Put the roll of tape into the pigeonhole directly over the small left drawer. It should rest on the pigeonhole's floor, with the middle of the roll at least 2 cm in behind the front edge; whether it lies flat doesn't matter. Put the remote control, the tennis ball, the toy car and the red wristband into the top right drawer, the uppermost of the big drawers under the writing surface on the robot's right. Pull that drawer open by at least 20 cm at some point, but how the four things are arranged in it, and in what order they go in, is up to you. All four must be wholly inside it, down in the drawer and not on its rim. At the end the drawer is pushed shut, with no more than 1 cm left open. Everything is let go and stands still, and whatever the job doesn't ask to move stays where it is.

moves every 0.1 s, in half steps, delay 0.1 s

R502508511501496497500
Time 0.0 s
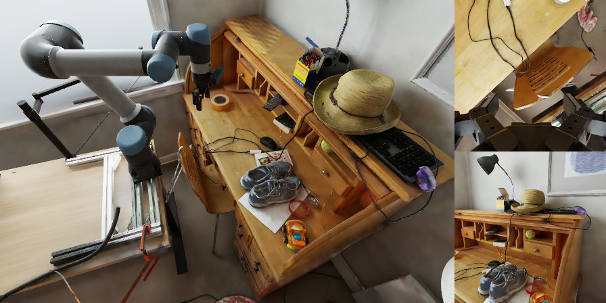C552 R478659440497600498469498405085

R503514519501494494500
R508534548502484489500
R510550568504478485500
R514566592505470479488
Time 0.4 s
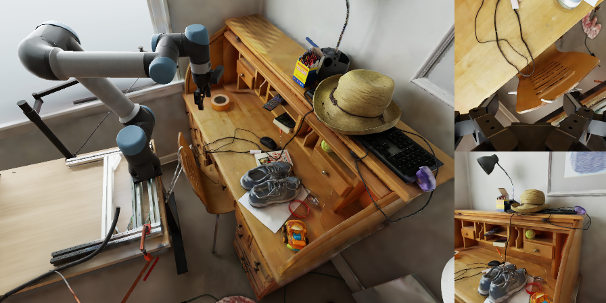C552 R480664447504600500477501403085

R514572599507468478488
R515576604506464477489
R513578605504464478500
R513578605504464478493
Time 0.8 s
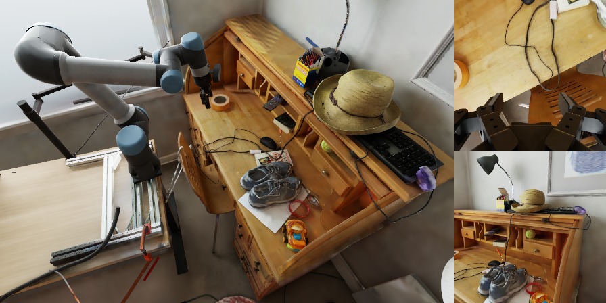C552 R484676466519598506499507400073

R513580605504466478493
R514580602506466477493
R514580602506466477500
R512578600504464478492
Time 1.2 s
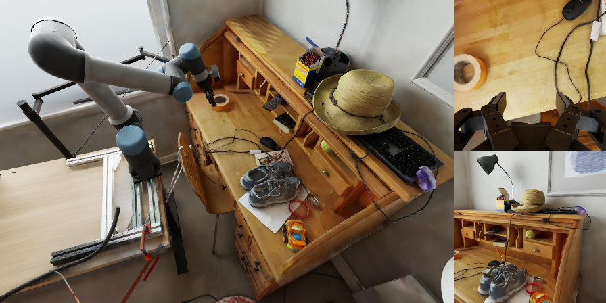C552 R488690486533593516522509403066

R511578601504464478492
R511578601504466478493
R511580601506466477500
R511580601504466478492
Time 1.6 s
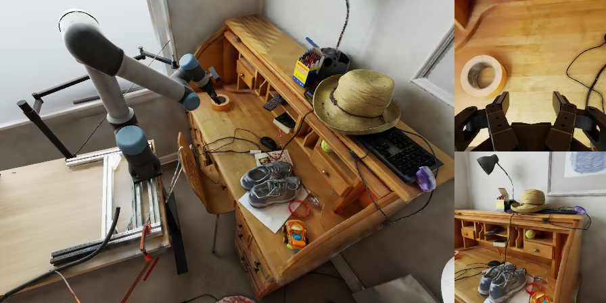C552 R490701502541587526541507409058

R511580601504464478492
R511572594503468479492
R511566587504470481500
R505548562503480486500
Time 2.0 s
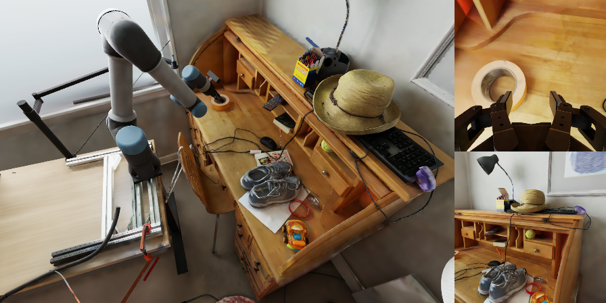C552 R493714521547580538561502420050

R504534541502486492500
R498516516501494497500
R499508506
R497504499
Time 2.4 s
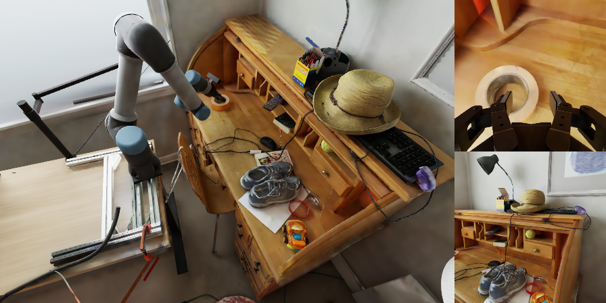C552 R494719528548576543567500426050

R497504499
R497504499
R497504499
R499504498
R499504498
R499502498
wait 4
R505512504
R510522508
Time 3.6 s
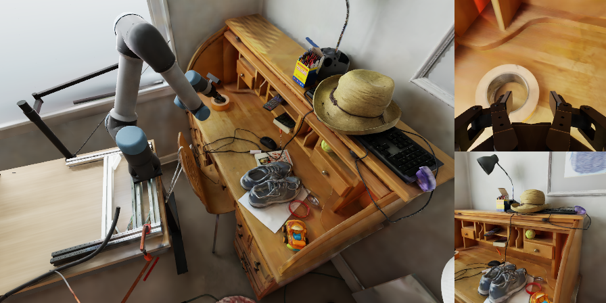C552 R494720528547577543567500426050

R520544515
R528556520
R528556520
R523544516
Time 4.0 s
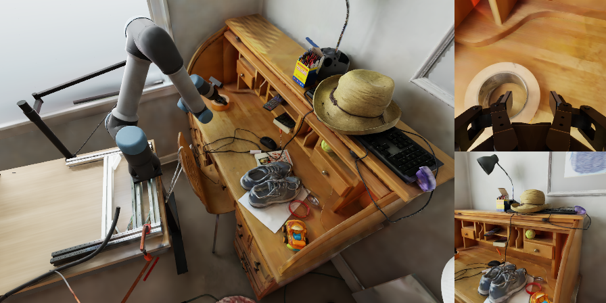C552 R498729531547577543567500426050

R515530512
R512526511
R509514506502500499460
R506506505502500499460
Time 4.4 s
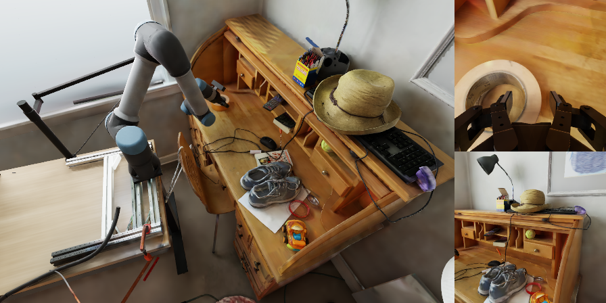C552 R500735532547577543567500426049

R504498502500500500460
R503498501500500500467
R503500501500500500476
R501500502500500500476
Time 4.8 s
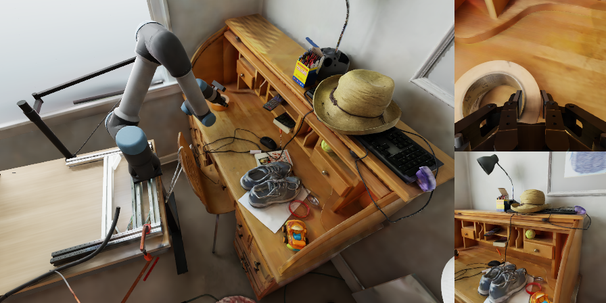C552 R500735533547577543567500426025

R501500502500500500476
hold
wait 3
R501490497501504504490
R502482492501508509490
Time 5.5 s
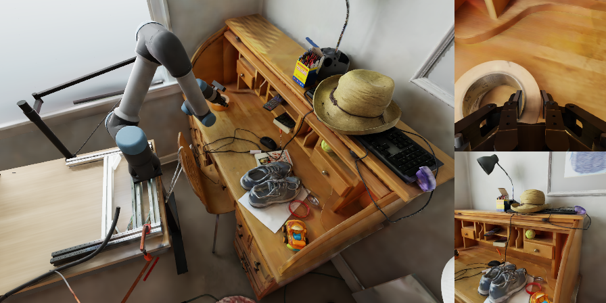C552 R500735533547577543567501426025

R500466486501518523490
R499456481502526535490
R495460482503536551490
R492474484503542558490
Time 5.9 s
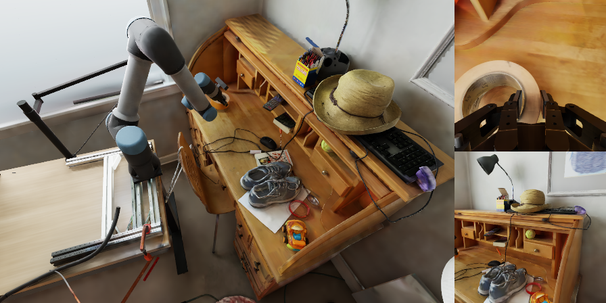C552 R500729529536586537553514416025

R487486487504546563490
R488488489505546562490
R486490490505546562490
R489490491505546562490
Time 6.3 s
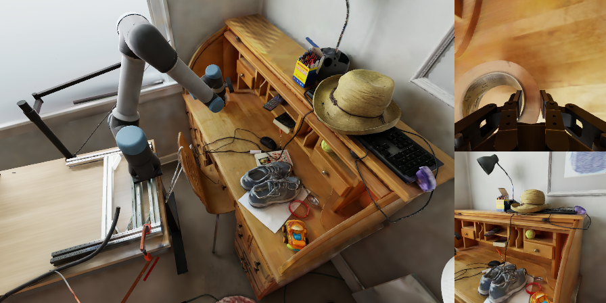C552 R497728527511594532522529407024

R487488492504546563490
R489488491504546563490
R487490492504546563490
R486492490504546563490
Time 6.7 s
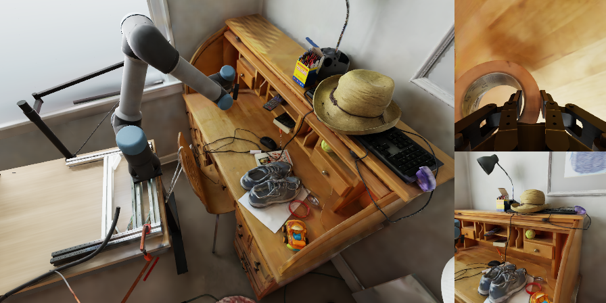C552 R493727525479591536476531408025

R487494492504546563490
R487494492504546563490
R490496492504540555490
R491498494503534547490
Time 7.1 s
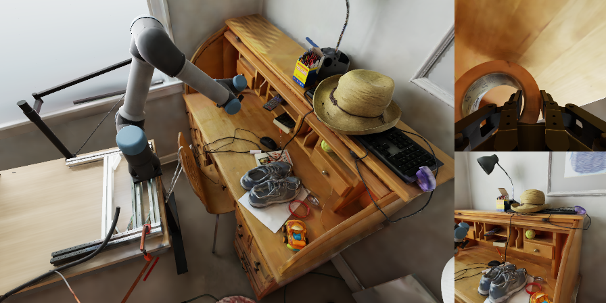C552 R490726524459579546445518419025

R495502496502524532490
R497506499501518523490
R498510501501512516490
R498512501500510514490
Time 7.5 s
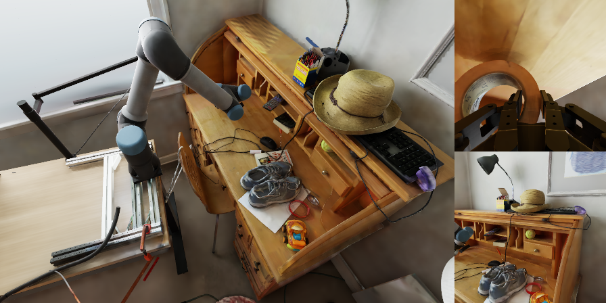C552 R489727523451569554430506428025

R498512501501510512490
R498510501501510512490
R500506500500506507528
R500504500501502504528
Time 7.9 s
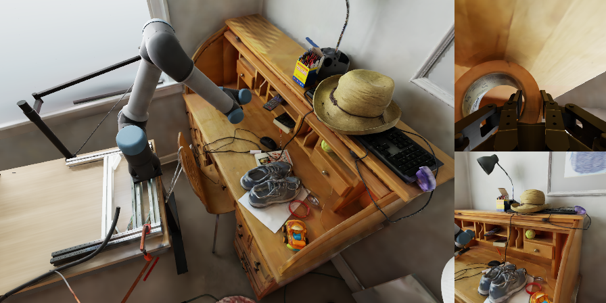C552 R488729524449565557426500433025

R502502499500500500528
R502502499500500500519
R502500499500500500507
hold
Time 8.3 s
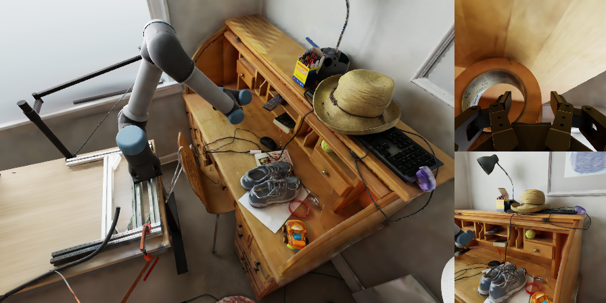C552 R488729524448564557426500433052

hold
R509492492500500500505
R518486483500502500505
R526470470500512500500
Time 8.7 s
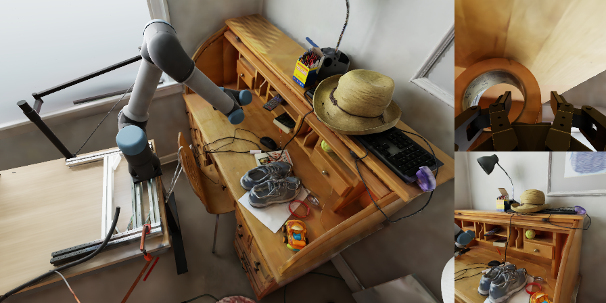C552 R489728522448564557426499433057

R530460465499522498500
R514460478497544499507
R497468495496560498507
R481474508496572501507
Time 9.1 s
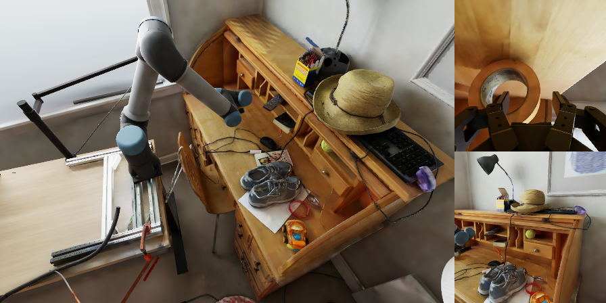C552 R492722518464565567412499453064

R480474509496574501500
R478476510496576501500
R475476510496576501500
R475476510496576501508
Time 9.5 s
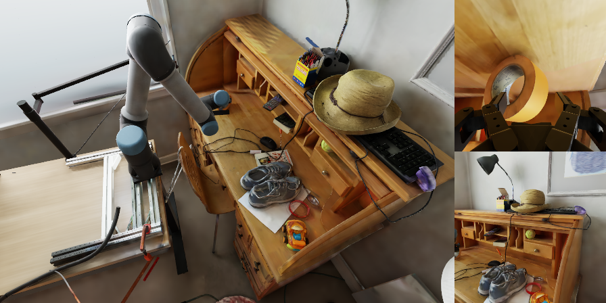C552 R489718520499568574400498500064

R475478510496576501508
R477478509496576501508
R476480507496576501500
R476482507496570501500
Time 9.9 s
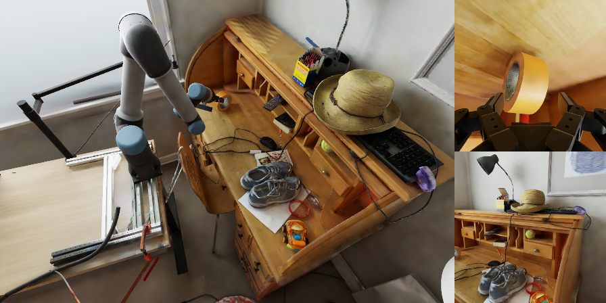C552 R486715521529570566409498542072

R476482507497562499500
R483486504497544499500
R488488503499528498500
R494492502499512498500
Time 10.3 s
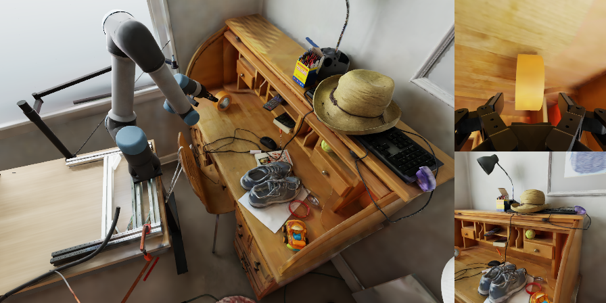C552 R482713522551571549431500572072

R497494502
R499496503
R499496503
R499496503
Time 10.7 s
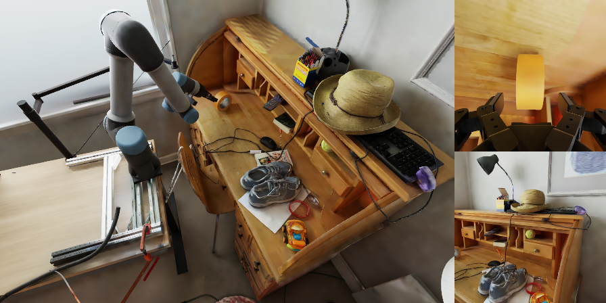C552 R482712522553571547433500574072

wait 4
R507508507500504500500
R516516513500506500500
R528530520500508500500
R533538524
R530538523
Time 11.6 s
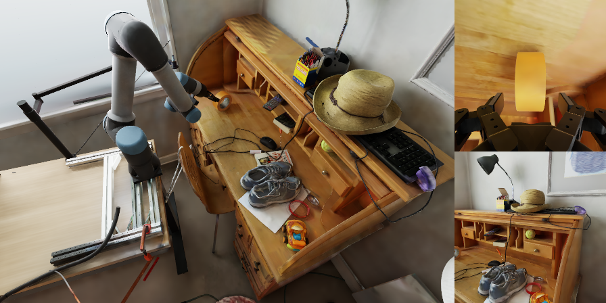C552 R485715525554571545436500577072

R522532519
R511518509501502502460
R505512504501502502460
R500504500500500500460
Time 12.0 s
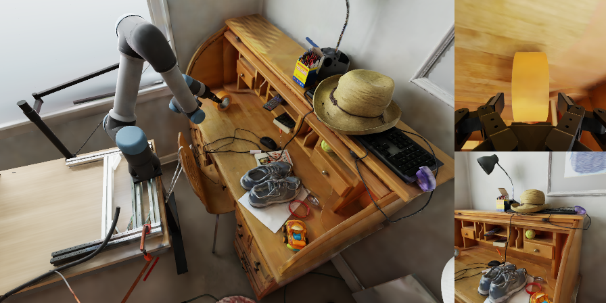C552 R489719528555571545436500577064

R500504500500500500460
R500504500500500500460
R500504500500500500460
R500504500498500501460
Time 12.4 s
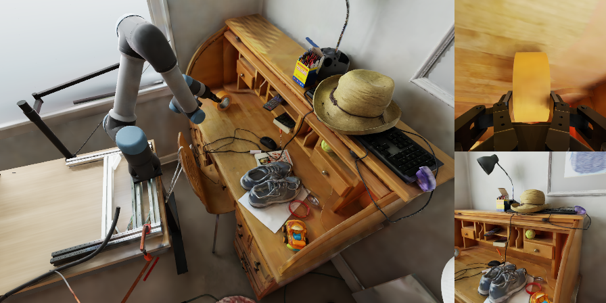C552 R489720528555570545437500577045

hold
R499504498
R499504498
R499504498
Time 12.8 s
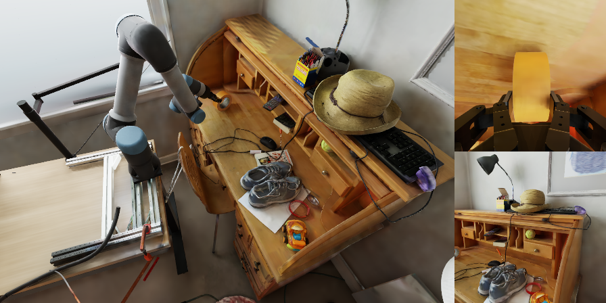C552 R489719528555571545437500577045

R499504498
R499504498
R499504498
R499504498
R496490498
R494474495
R489436495507502503490
R488410493515506504490
R496408498537514511490
